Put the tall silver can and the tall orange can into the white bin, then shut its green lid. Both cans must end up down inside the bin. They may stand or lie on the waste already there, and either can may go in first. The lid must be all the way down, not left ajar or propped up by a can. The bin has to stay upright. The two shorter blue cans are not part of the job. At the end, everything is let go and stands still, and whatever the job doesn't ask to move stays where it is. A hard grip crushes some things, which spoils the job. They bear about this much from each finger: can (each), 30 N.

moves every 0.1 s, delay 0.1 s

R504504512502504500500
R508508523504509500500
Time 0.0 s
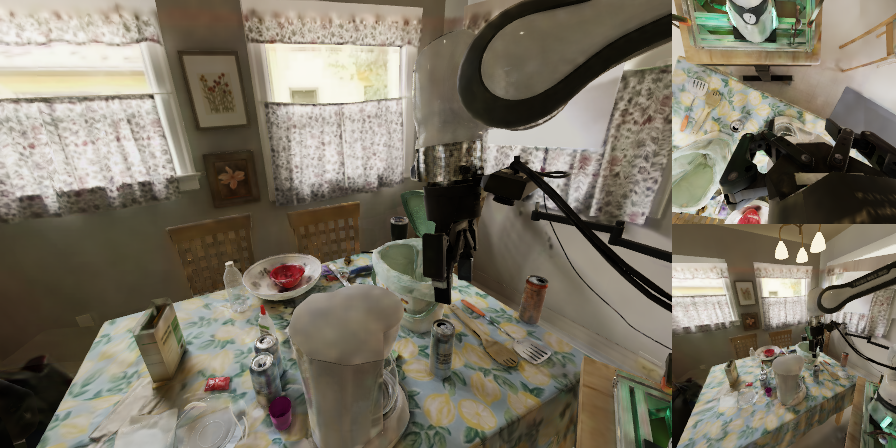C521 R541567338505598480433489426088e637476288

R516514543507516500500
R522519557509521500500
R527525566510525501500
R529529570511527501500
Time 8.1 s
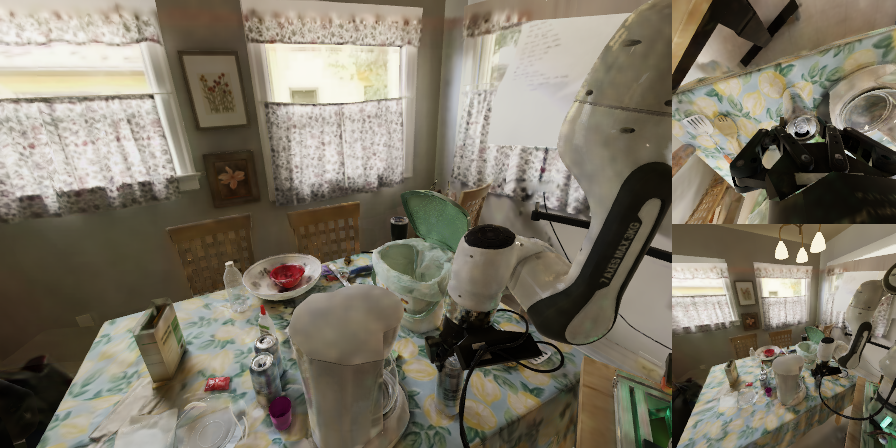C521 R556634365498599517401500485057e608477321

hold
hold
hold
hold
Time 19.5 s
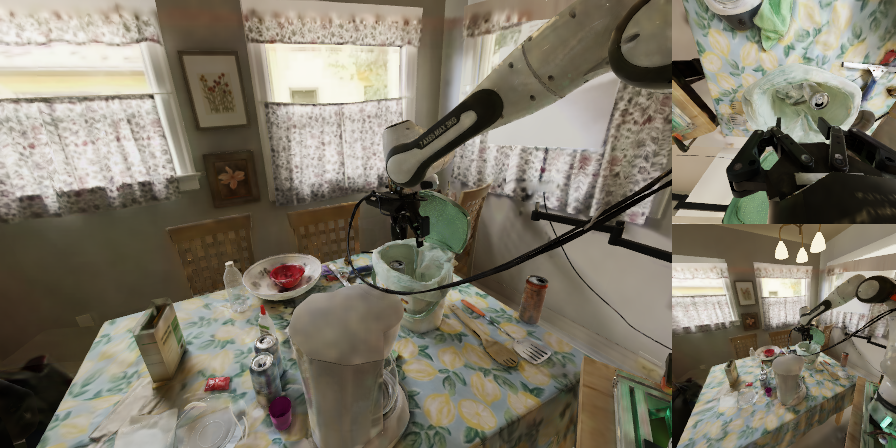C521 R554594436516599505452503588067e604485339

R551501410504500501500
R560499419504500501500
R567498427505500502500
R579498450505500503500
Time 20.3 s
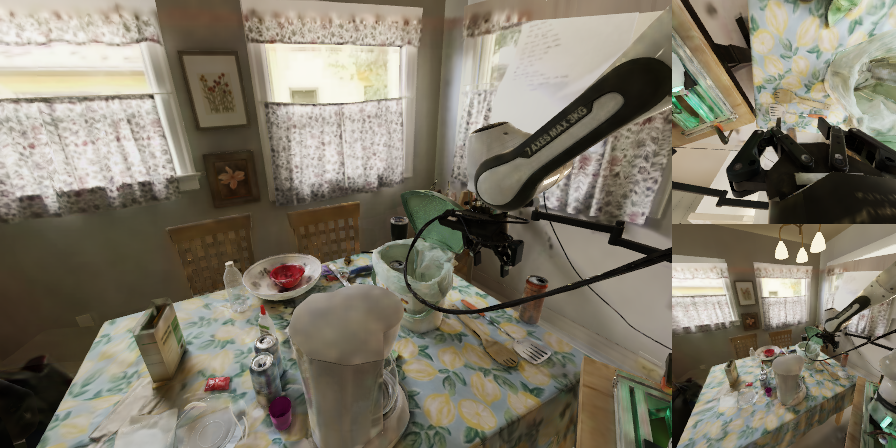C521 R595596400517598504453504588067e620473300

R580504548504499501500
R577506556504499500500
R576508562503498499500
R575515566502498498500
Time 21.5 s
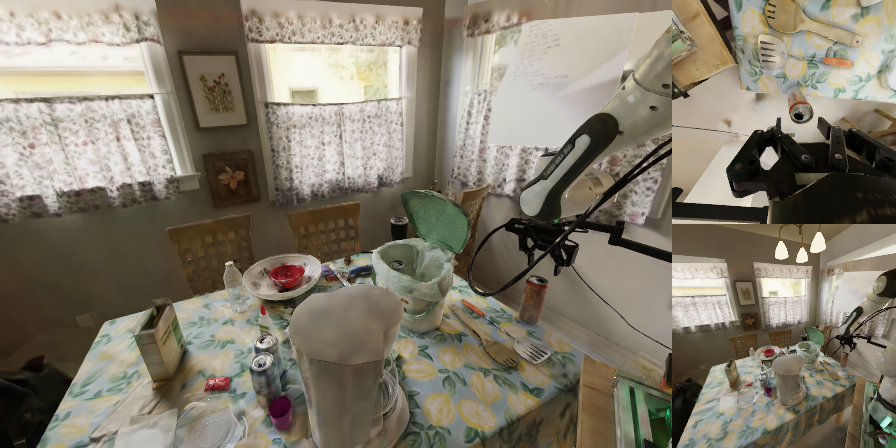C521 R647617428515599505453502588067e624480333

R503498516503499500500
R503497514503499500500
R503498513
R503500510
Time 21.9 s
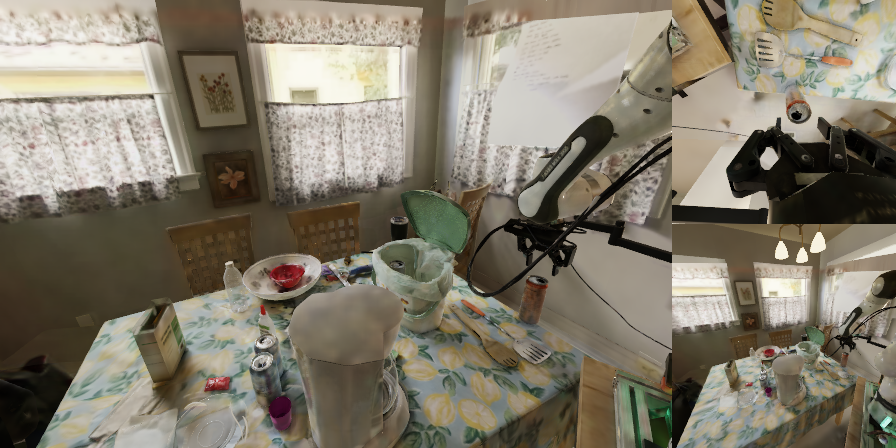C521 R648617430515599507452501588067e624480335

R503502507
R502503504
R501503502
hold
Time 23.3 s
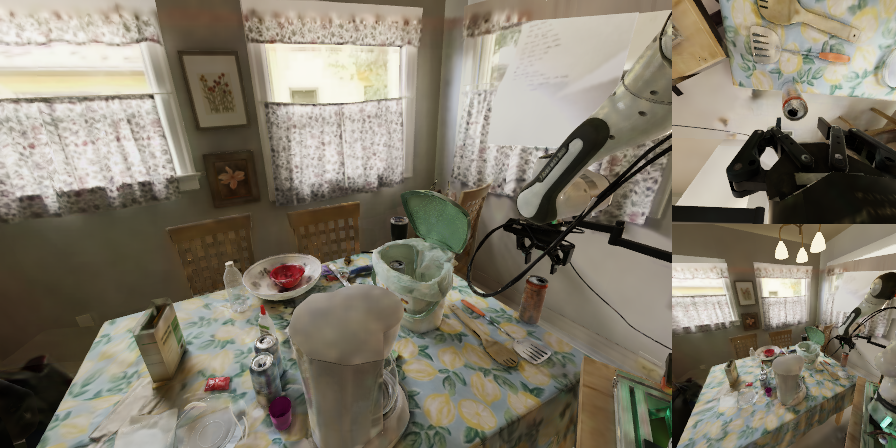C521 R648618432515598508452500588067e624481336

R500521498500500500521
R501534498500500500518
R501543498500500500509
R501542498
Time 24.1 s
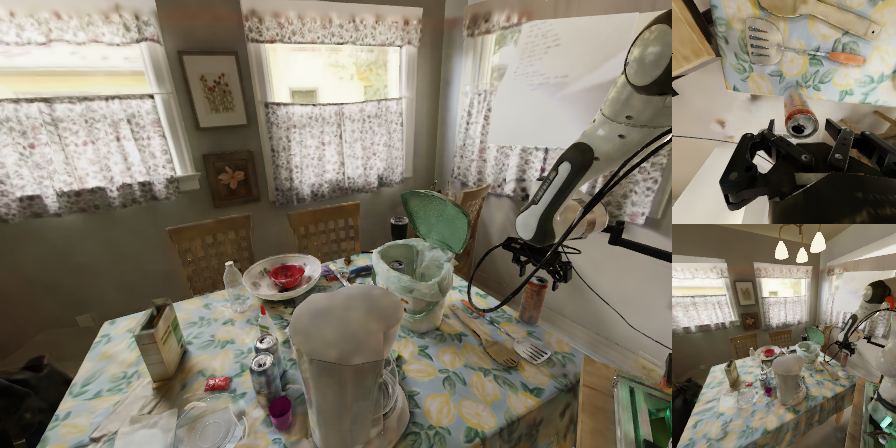C521 R649632431515599508451500587088e624486346

R500501502
R500501502
hold
hold
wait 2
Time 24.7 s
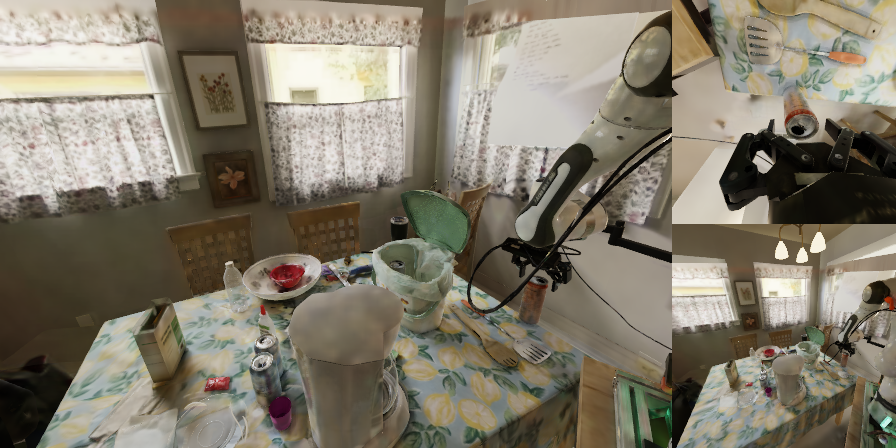C521 R649632431515598508451500587088e624487346

hold
hold
hold
hold
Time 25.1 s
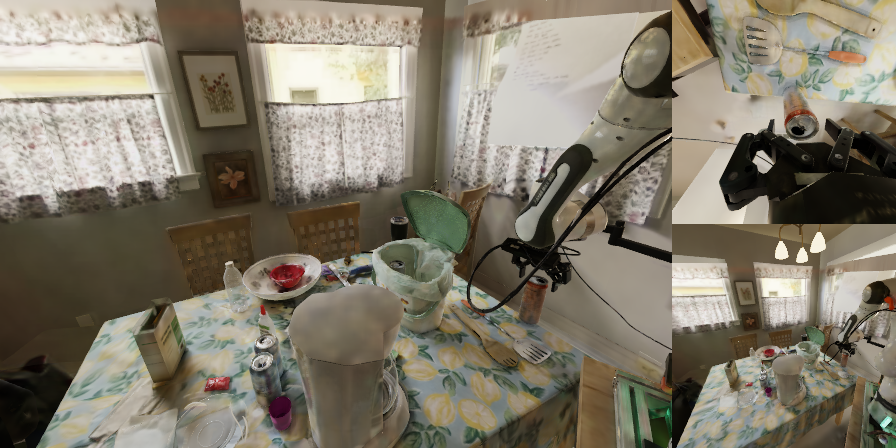C521 R649633431515598508452500588088e624487346

hold
hold
R500500500500500500469
R500500500500500500469
R500500500500500500472
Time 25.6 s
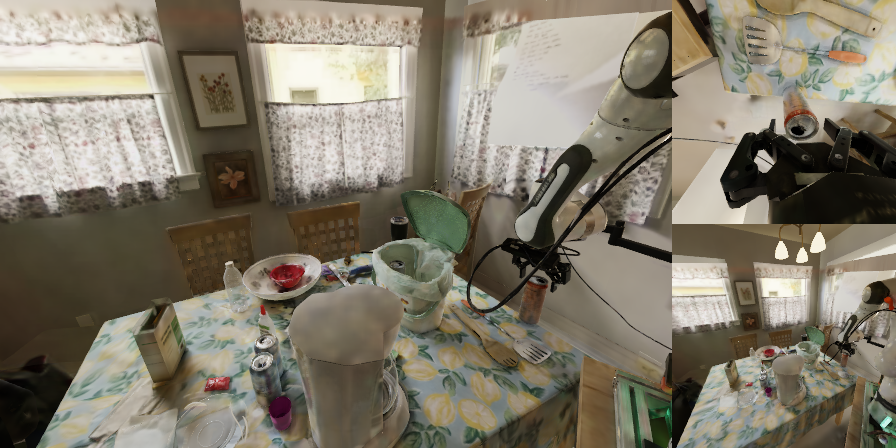C521 R649633432515598508452500588080e624487347

R500500500500500500482
R500500500500500500491
hold
hold
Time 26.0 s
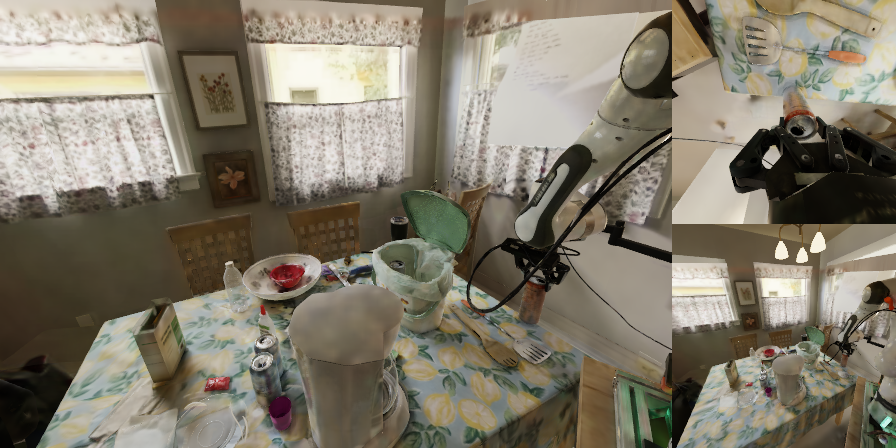C521 R649633432515598508452500588057e624487346

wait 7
R500486499
R500472499
R499448498
R498427495
R491410488
R483402481
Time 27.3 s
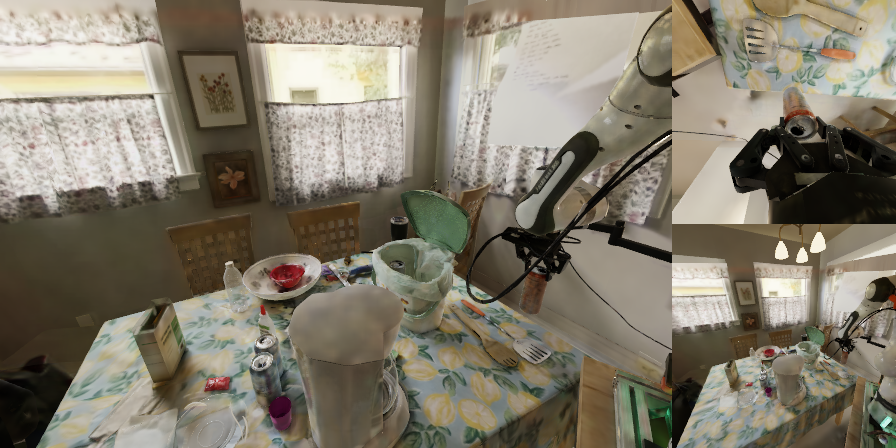C521 R649622434516598509453499588057e624483340

R467407470
R455416461
R441433451
R434447443
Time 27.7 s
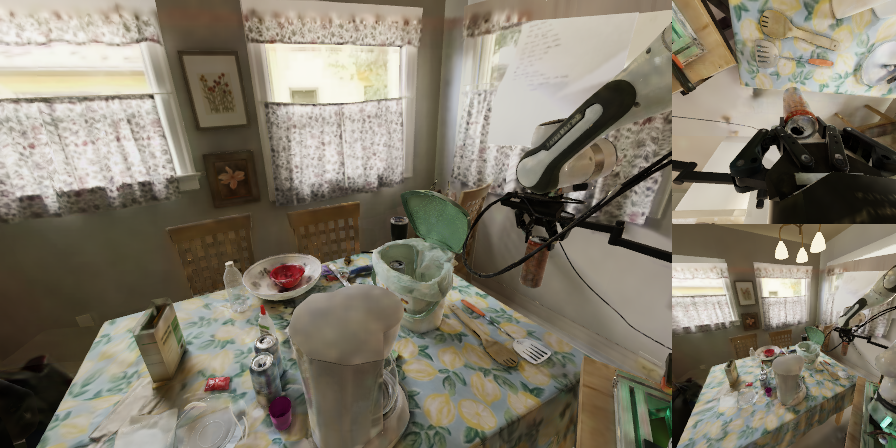C521 R641595430516598509453500588057e624476320

R430459439
R429466437
R429470437
R429471437
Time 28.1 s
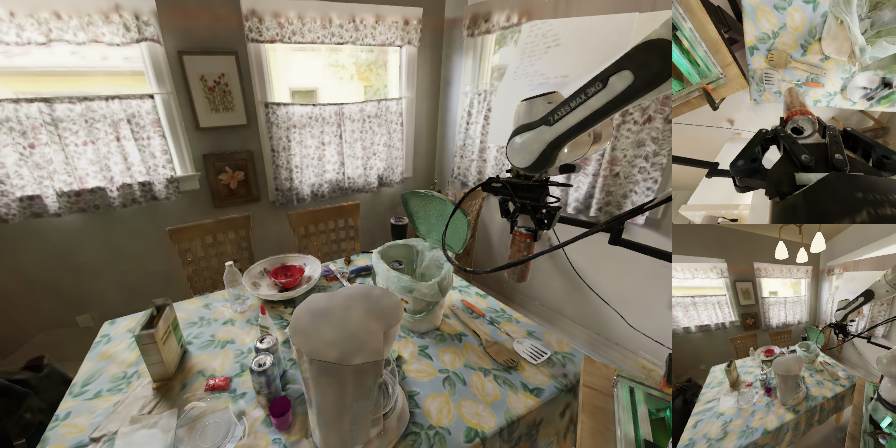C521 R620582417516598509452500588057e622473301

R426471442
R423471448
R420473465
R418475481
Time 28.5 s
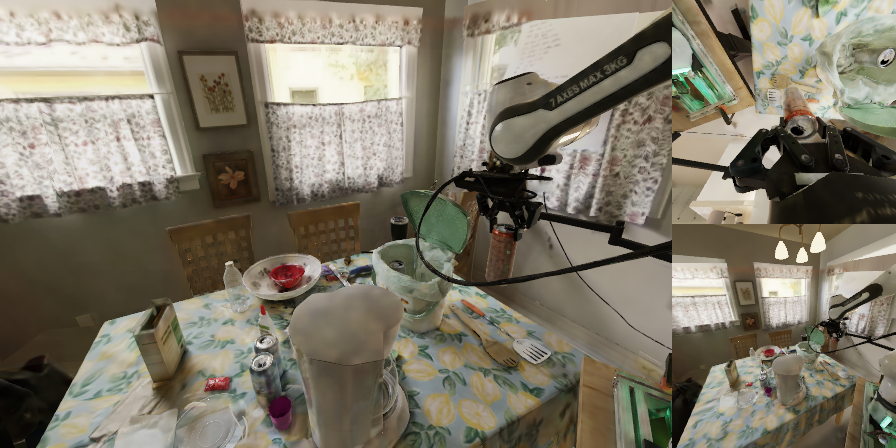C521 R597574403517598510452500588056e622474289

R422480510497501502500
R427485534496501502500
R437494558495501502500
R445502574494501502500
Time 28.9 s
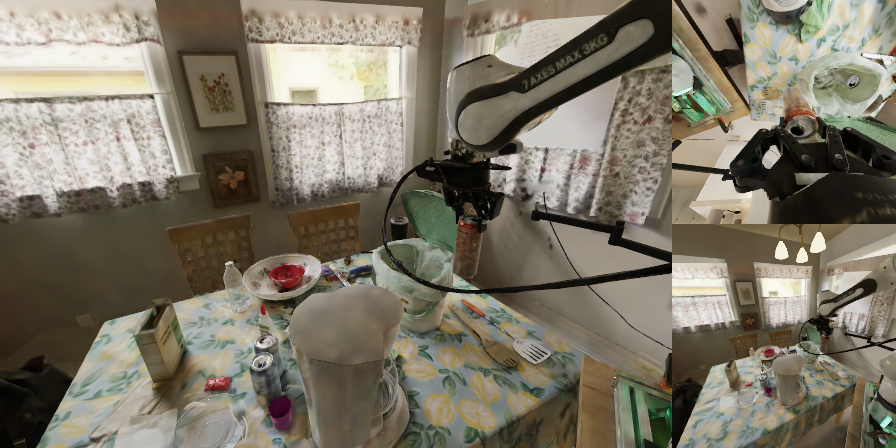C521 R575566405517598513451496587056e619474293

R455507580494501501500
R462508581494501500500
R470507568495501500500
R475504555496500500500
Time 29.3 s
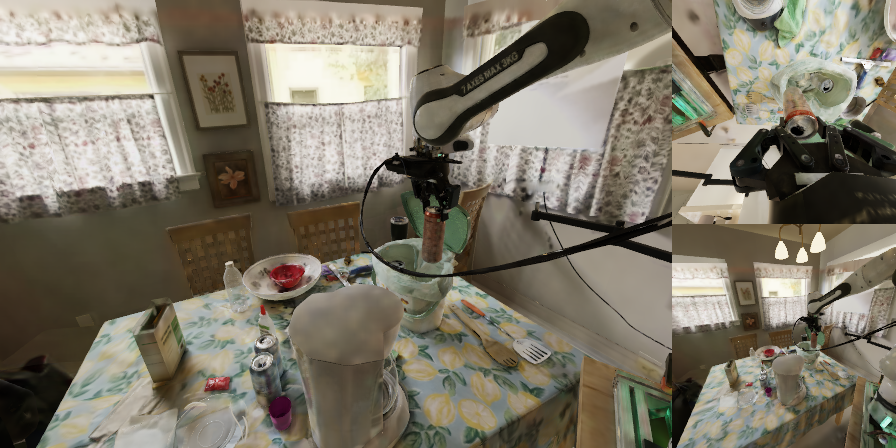C521 R562567427515598511452497588056e612475317

R483501534497500499500
R489498517
R494496505
R496496498
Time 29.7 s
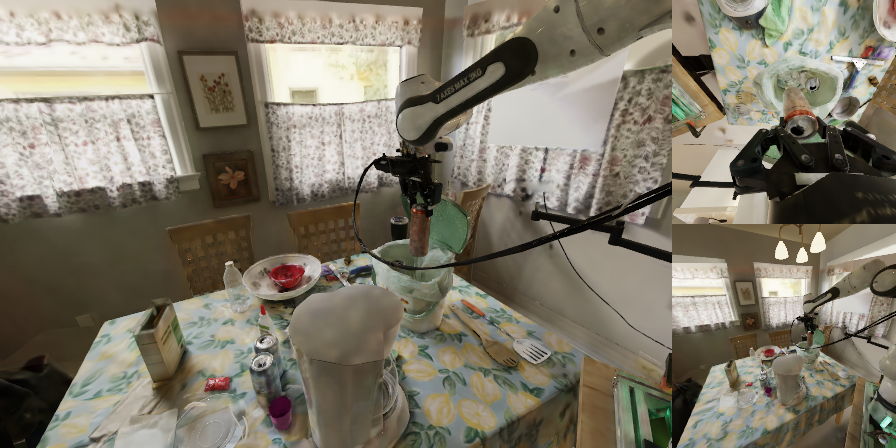C521 R558569439515598510452498588056e608480330

R497496496
R497498496
R498500497
R499502499
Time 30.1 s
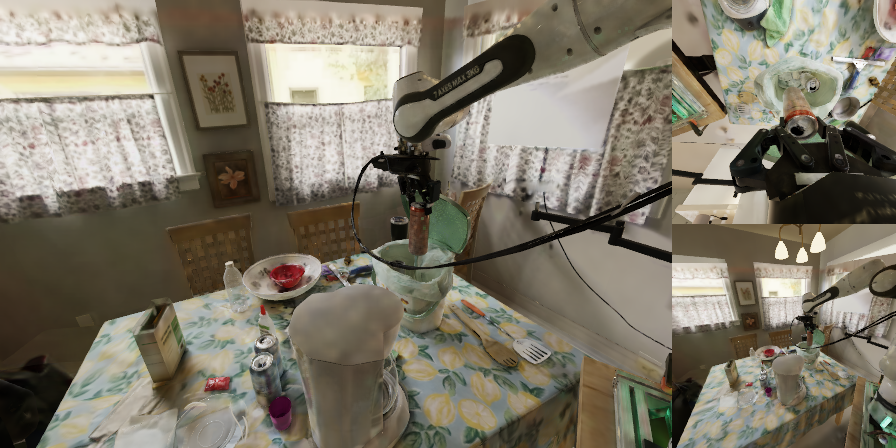C521 R557568438516598509452500588056e608480331

R501502500
R501502501
hold
hold
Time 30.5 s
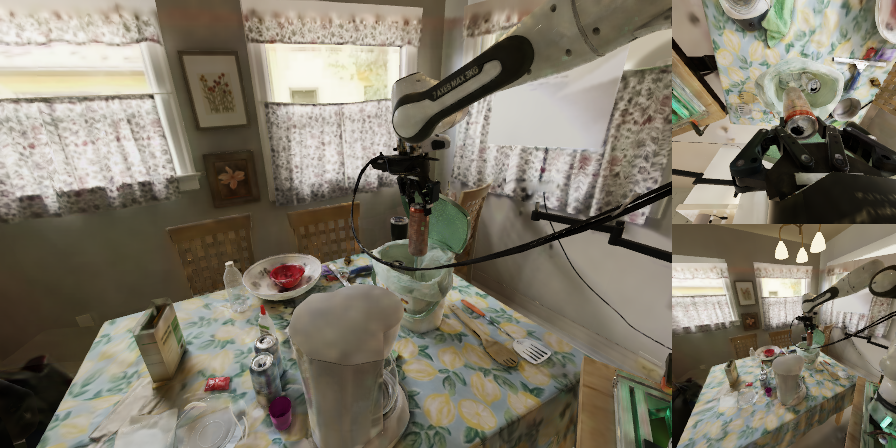C521 R557568438516598508452501588056e608480331

hold
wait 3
R500510500
R500521500500501500500
R500538500500502501500
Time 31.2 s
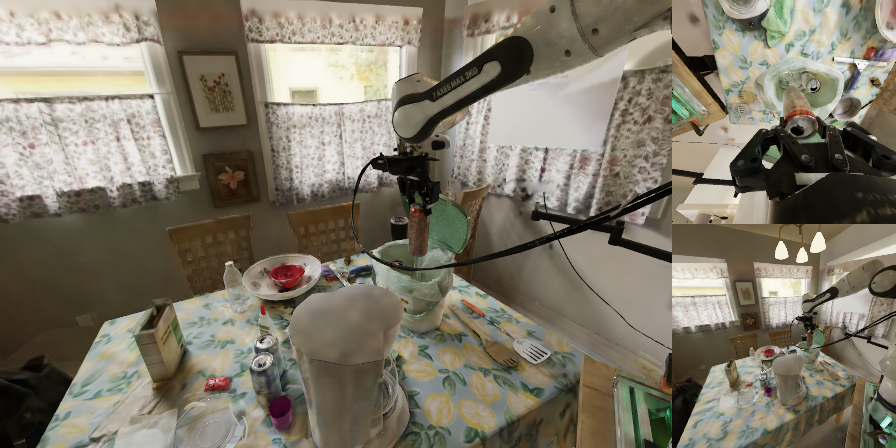C521 R557569438516598508452501588056e608480332

R500551500501503501500
R501565500501503500500
R501572499501503500500
R501577499
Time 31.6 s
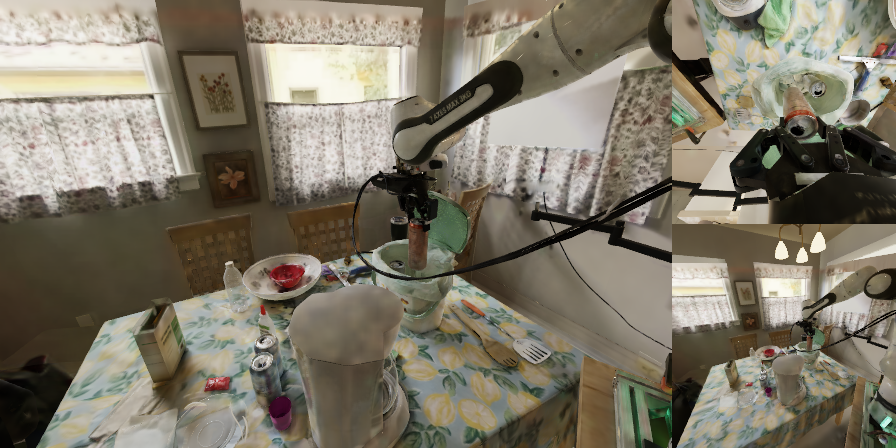C521 R557583438516598506455502589056e606482336

R501579499
R501574499
R500569498
R500558499
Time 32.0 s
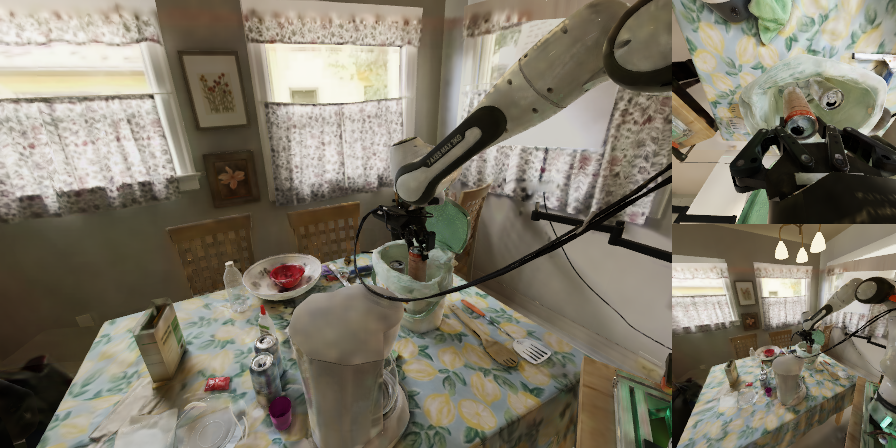C521 R557607438517598506456502590056e604487344

R499549499
R499537499
R499528499
R500516499
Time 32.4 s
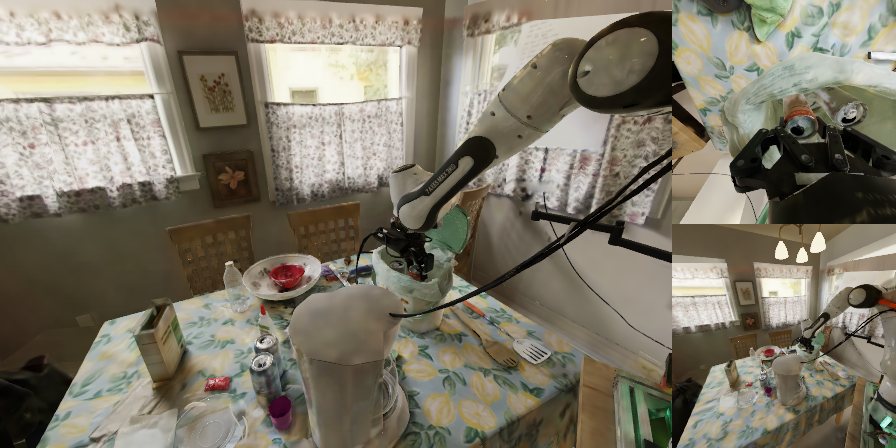C521 R557622438517598506456502590056e601492350

R500507499
hold
hold
R500499498
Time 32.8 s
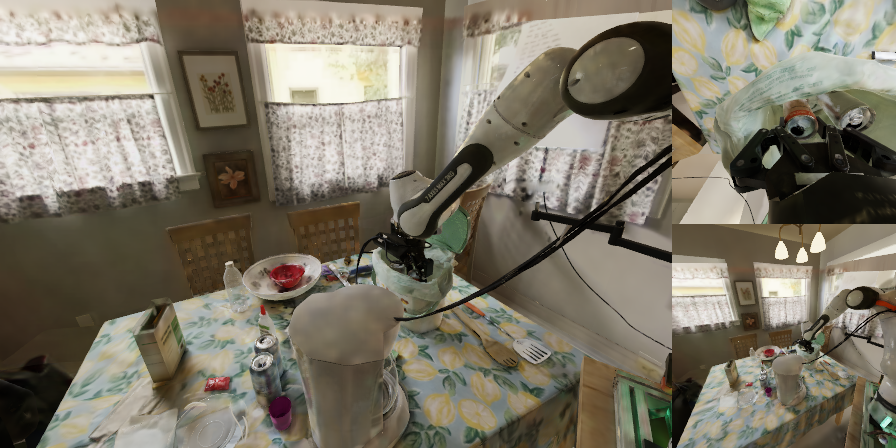C521 R557625438517598506456502590056e601494352

R501499497
R502499497
R502498497
R502497497
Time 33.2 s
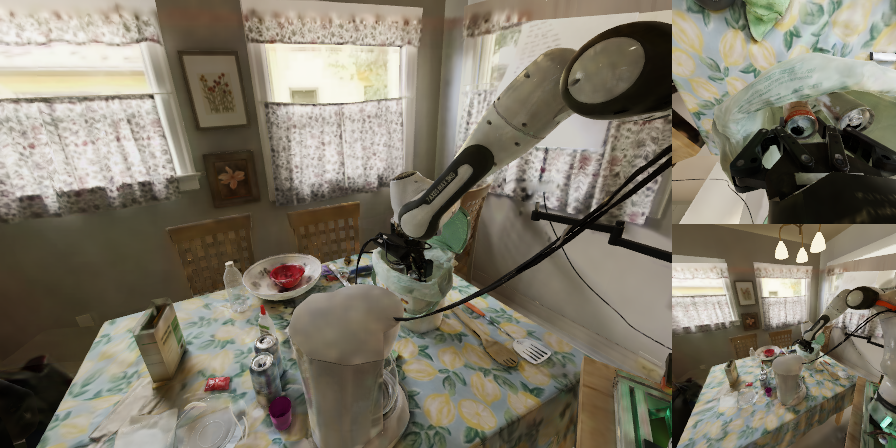C521 R557626438516598507456501590056e601494352

R501497498
R501498499
hold
hold
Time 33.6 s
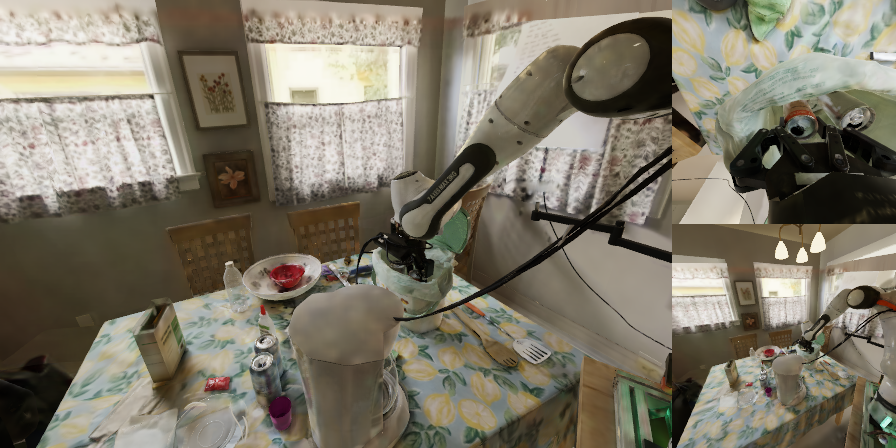C521 R557625438516598507456500590056e601493351

hold
hold
R500500500500500500510
R500500500500500500510
R500500500500500500508
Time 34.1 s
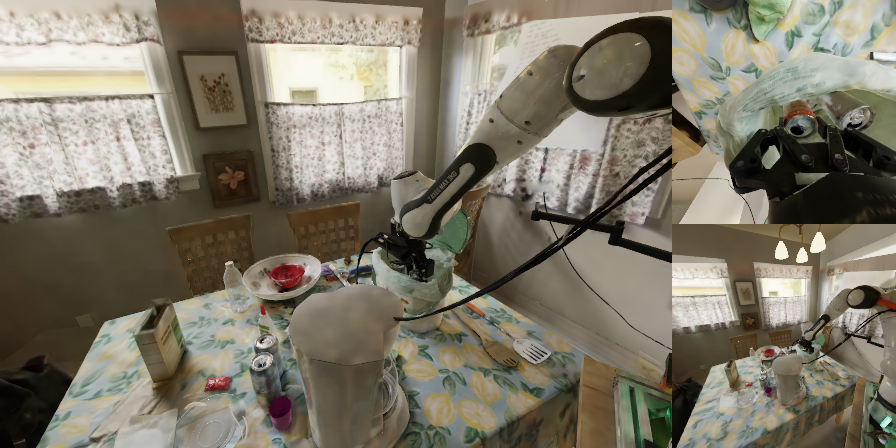C521 R557625438516598507456500590063e601493351

hold
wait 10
R500486500
R500471500
R500447500
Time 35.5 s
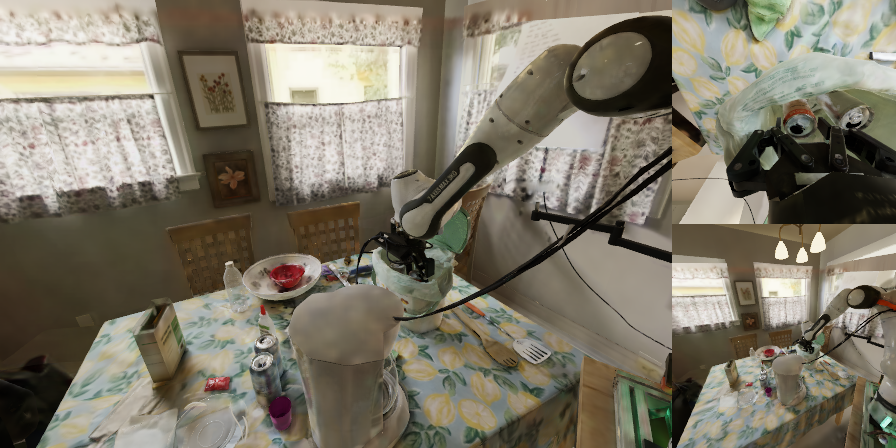C521 R557624438516598508456500590067e601492350

R500428498
R497413497
R494407497497499501500
R493406499497499501500
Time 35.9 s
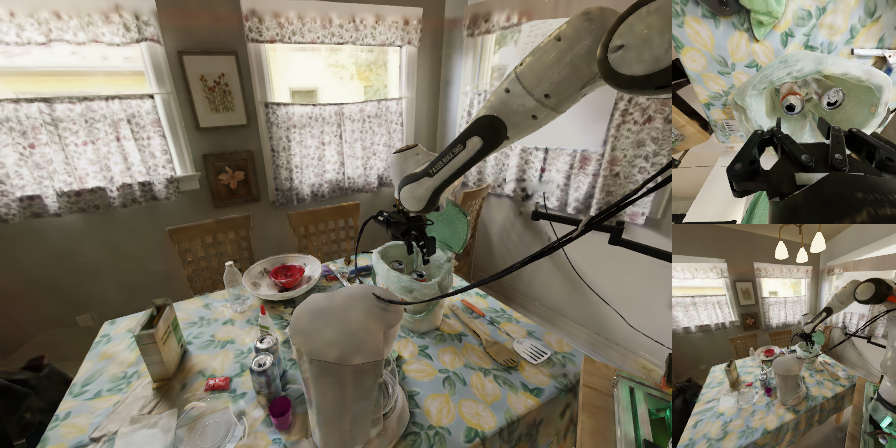C521 R558604440517598510457498590067e604486342

R491408500496498501500
R490411502495498503500
R488413504495497504500
R497418511494497506500
